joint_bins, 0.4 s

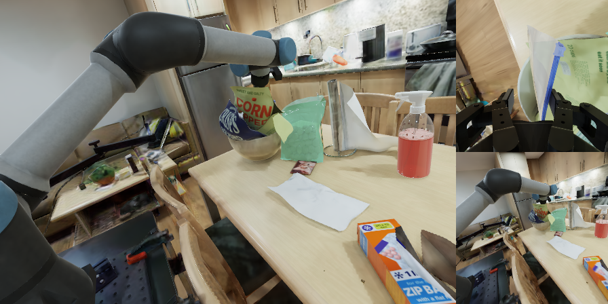R joints -163 -29 43 -117 -65 42, 795 488 232, 8 46 -88, -36 -81 -46, 46. Camera 229 -387 457, 35 86 -38, 86 -46 -24

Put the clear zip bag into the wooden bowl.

125 115 116 155 129 124 234
